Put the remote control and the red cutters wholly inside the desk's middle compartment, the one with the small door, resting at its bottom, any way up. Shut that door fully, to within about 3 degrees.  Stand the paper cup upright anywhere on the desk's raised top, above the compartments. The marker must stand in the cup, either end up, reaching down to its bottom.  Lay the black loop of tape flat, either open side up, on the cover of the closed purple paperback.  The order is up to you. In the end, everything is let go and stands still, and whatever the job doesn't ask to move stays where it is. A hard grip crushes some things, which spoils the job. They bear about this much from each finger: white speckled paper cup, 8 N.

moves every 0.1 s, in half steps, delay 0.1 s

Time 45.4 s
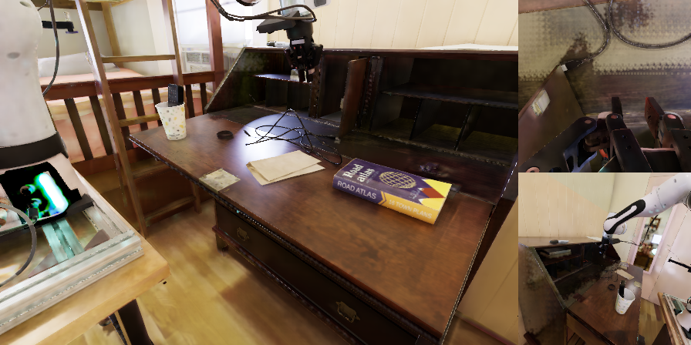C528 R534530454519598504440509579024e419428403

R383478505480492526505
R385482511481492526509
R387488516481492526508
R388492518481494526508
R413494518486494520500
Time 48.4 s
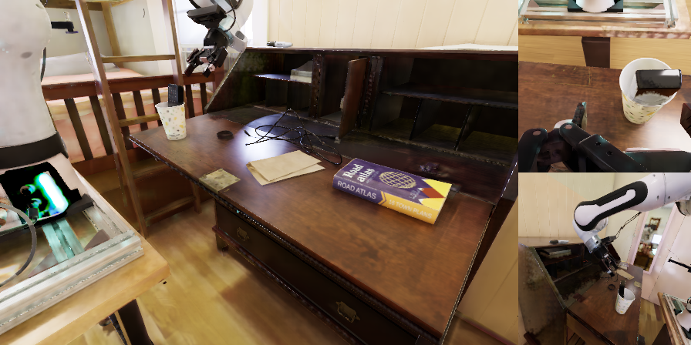C528 R446527460455566440422504562083e411436418

R462502524500500511500
R462504524499500509500
R464504523499500509500
R468504524501500508500
R474504524502500506500
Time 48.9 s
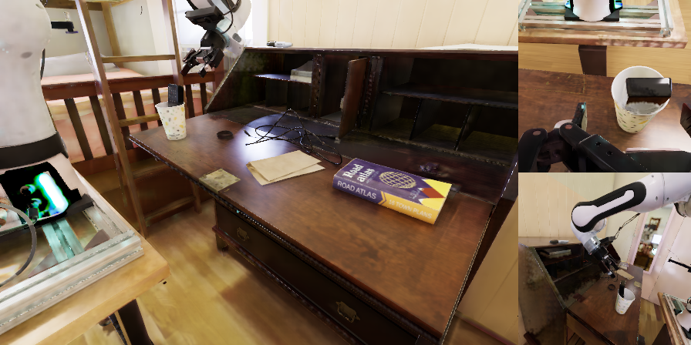C528 R443527460453563438421503562083e411438419

R478504522504502505500
R480504522504502505500
R479504520504502505500
R479504520504502505500
R483502517
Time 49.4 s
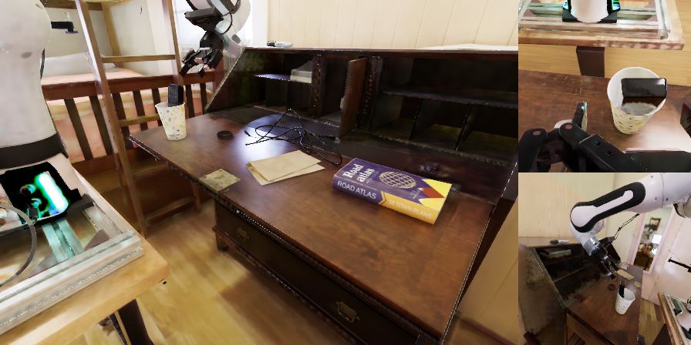C528 R442527461452562438422502562083e411438420

R489502512
R494500506
hold
hold
hold
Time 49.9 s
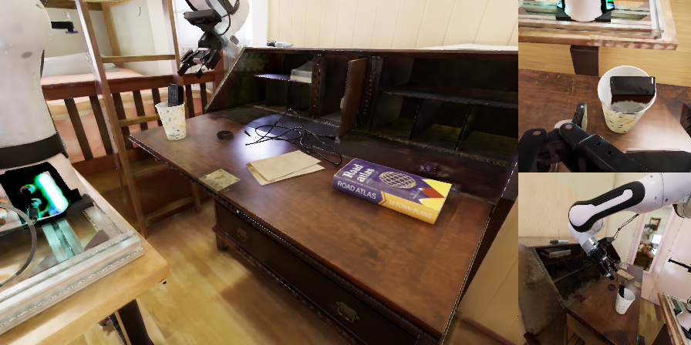C528 R440527463451562439422500562083e410439420

hold
R490512491
R480524484500504500500
R463542473
R451556464500506500500
R449558458
R453550455
R458538458506504498500
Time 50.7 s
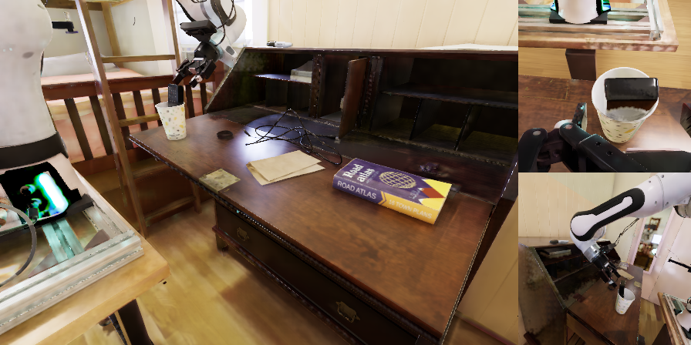C528 R434536459449559437423501564083e409438420

R460530459508504497500
R470516468508502497500
R477508476508502497500
R484502484508502497500
R490500489508502497500
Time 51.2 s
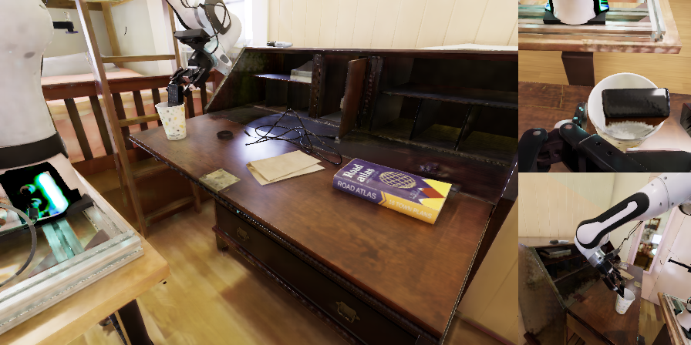C528 R431540455448559438424501565083e407436418

R490502491508500497460
R491502493507500495460
R490502491506500498460
R492500490502500499460
R497500491500500500460
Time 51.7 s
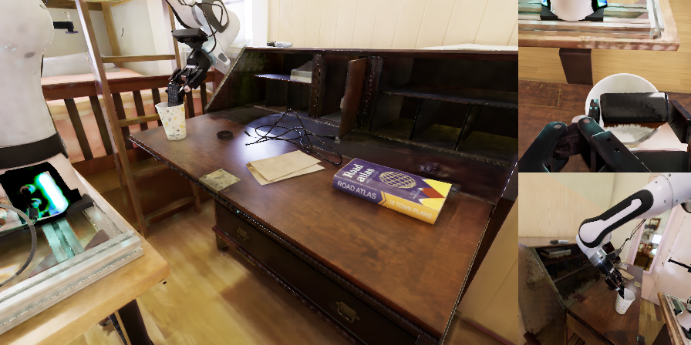C528 R430540455449561440424500565058e407434417

R500502494499500498460
R503502497497500499460
R504502499497500499460
R504502501
R504502501
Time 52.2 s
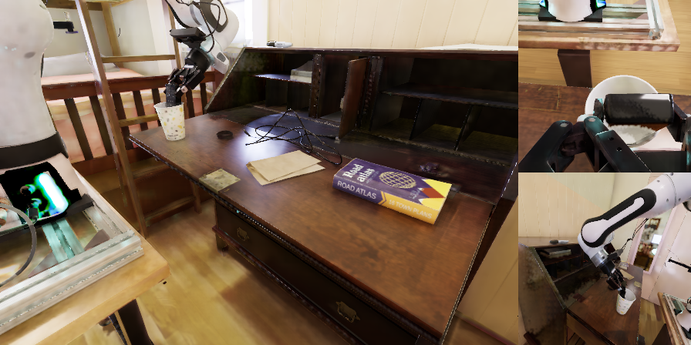C528 R429540454448562441425500566054e406432415

R504502501
R504502501
R504482501
R504462501
R504434501
R503408501
R500374500
R500352500
R504336499
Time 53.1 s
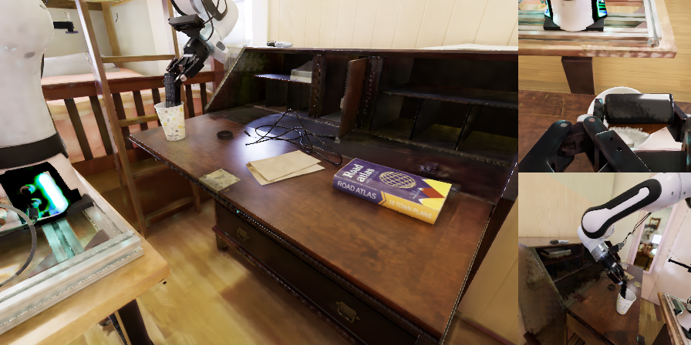C528 R429527454449562440424501565054e406429411

R506330498503500501490
R536372494511500494490
R566416490516502486490
R578452486518502485490
R588480486521502482490
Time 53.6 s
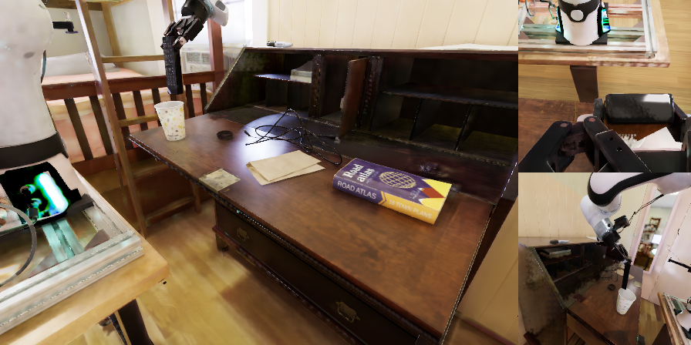C528 R434506454453567443424502565054e405423403

R593500488527502480490
R593508488527500480490
R592510485529498481490
R591510483529498481490
R590510483529498481490
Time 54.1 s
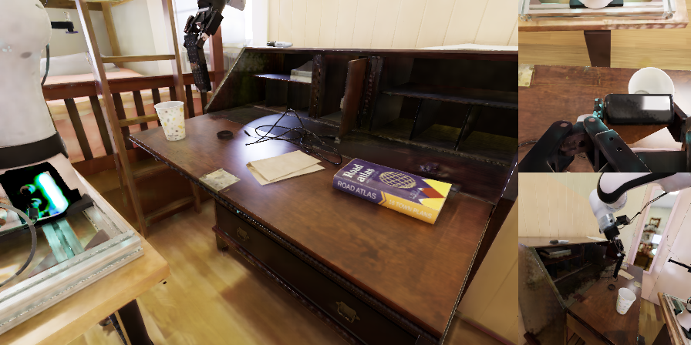C528 R452506453462581455427504568054e406420397

R589510482531498479490
R591510481531498479490
R587510482531496479490
R589508482531496479490
R589510482531496479490
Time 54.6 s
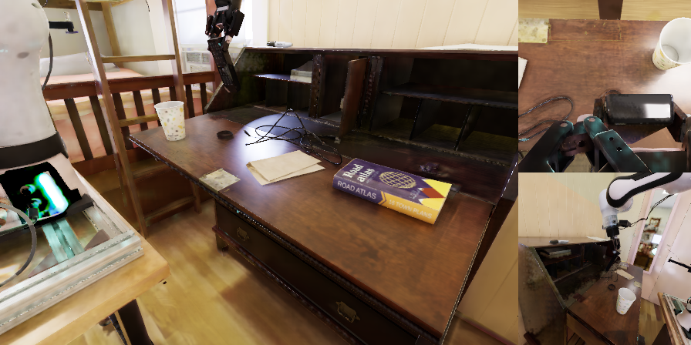C528 R472509451477593472428504570054e406417389

R587508482529496479490
R588510480529496479490
R591510481528496477490
R589510482528496477490
R591510481528496477490
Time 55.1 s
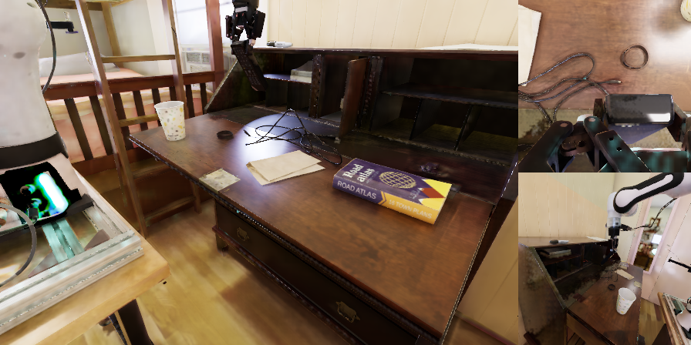C528 R488512450490599487430503571054e407415384

R591508481528496477490
R589508482528496477490
R588508486528496477490
R589510488530496477490
R586510491531496479490
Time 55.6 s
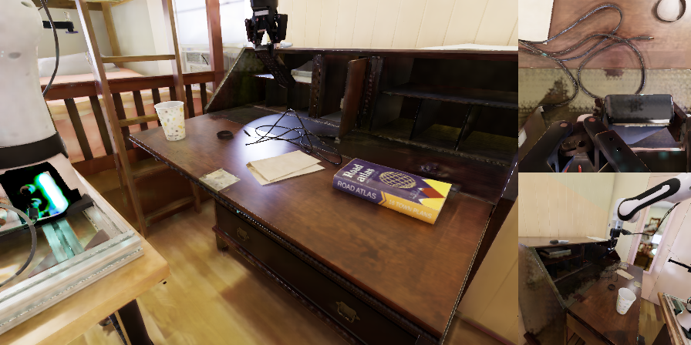C528 R508514448508600504431503572054e408415381

R586520497530496477490
R588530503528496477490
R587540508526496476490
R584554517524496477490
R579566525521496476490
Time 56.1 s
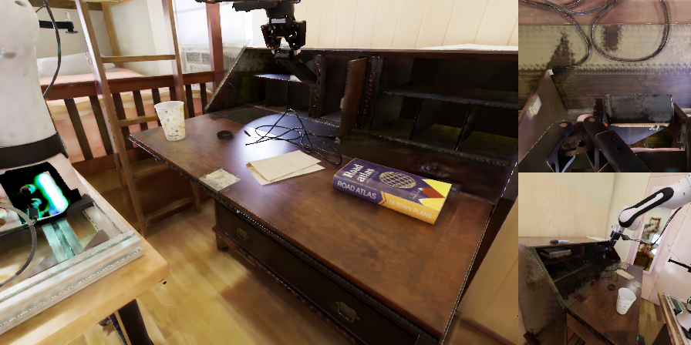C528 R521518449521596521431499573054e410416382

R575574533519496476490
R557558524513496483490
R553556524509496484490
R551548525509496484490
R550540527512496485490
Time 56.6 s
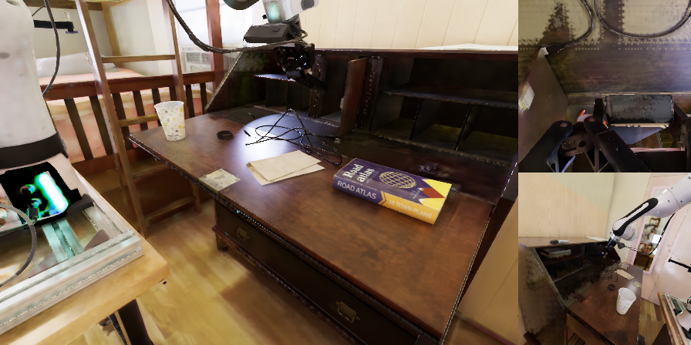C528 R530530454531590531432499573054e416420390

R549538525510496486490
R547534520506496487490
R544528516505496490490
R539522516505498490490
R537518515505498490490
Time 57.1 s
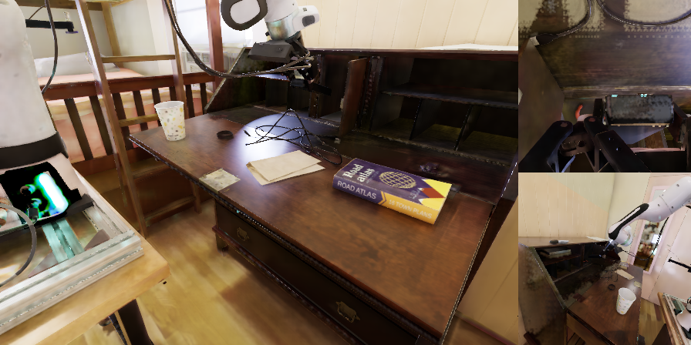C528 R534536458536586536431499573054e421424395

R534516513505498490490
R534516512504496492490
R533516510504496492490
R532514506502496493490
R529510505502498493490
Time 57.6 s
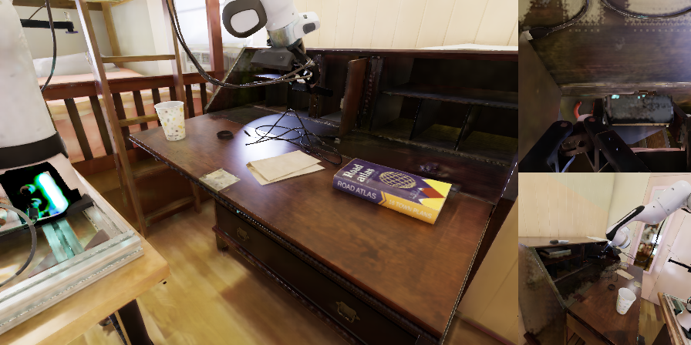C528 R536539460539584538431498573054e423427396

R526506502500498494490
R524504502
R522502501
R522502501
R517502500
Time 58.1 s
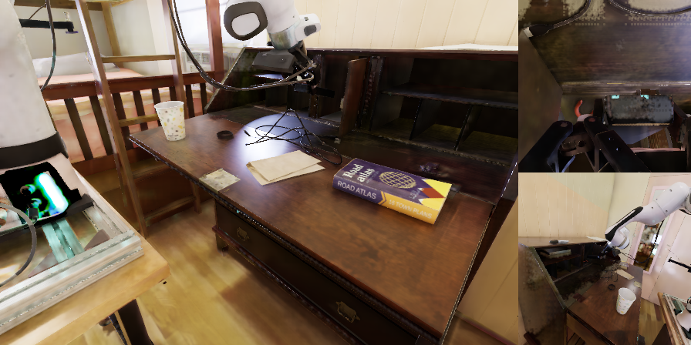C528 R538540460540583538431499573054e424428397

R513502500
R506502500
hold
hold
hold
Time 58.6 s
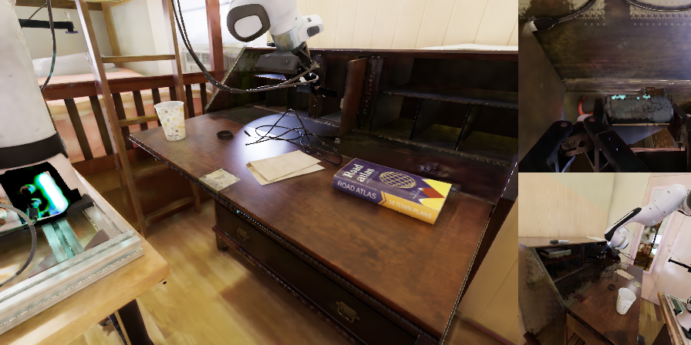C528 R540540461541583539431501572054e426429397

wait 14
R508514510504500499490
R520532521507500495490
R533552535509498490490
R551572544509498488490
R561582548508500487490
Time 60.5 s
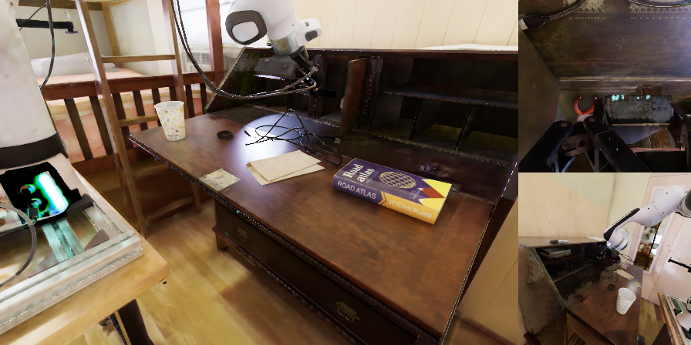C528 R540542463542580542431499572054e429431397

R570588554510500486490
R573590557512500485490
R572580553512500487490
R570572550511502488490
R569564546509502490490
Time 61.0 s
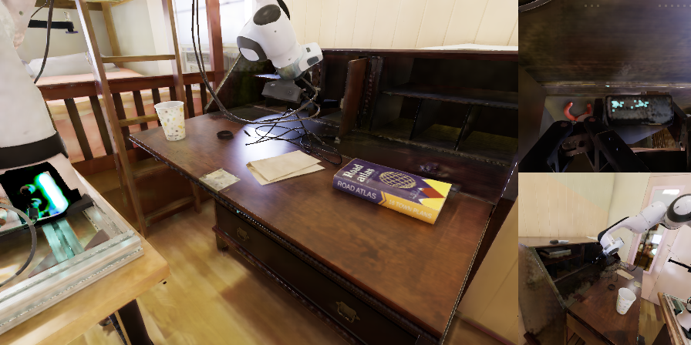C528 R546555471547575547430500571054e442443398

R563558548509502490490
R557554548507502491490
R552552545505502490490
R549548544505502490490
R542544536502502493490
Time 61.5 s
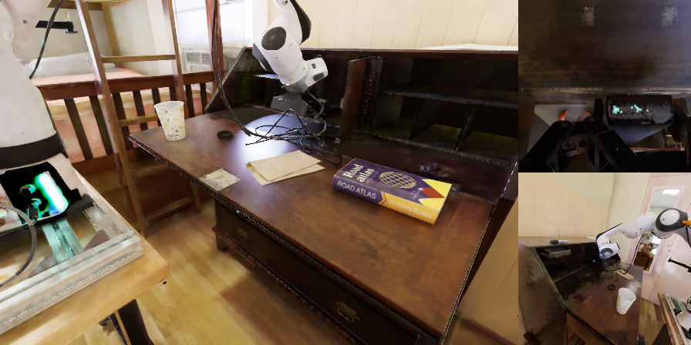C528 R553564477550570551430498572054e451456399

R536538530502500493490
R529528522
R524520513
R520514510501500496514
R518512509499500496514
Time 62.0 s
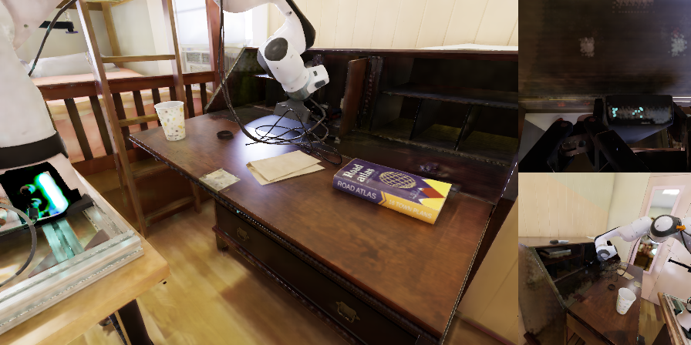C528 R556568481552569551431499572054e452462403

R515512507499500496514
R513514506499500496509
R508516506
R506514504
R503508503
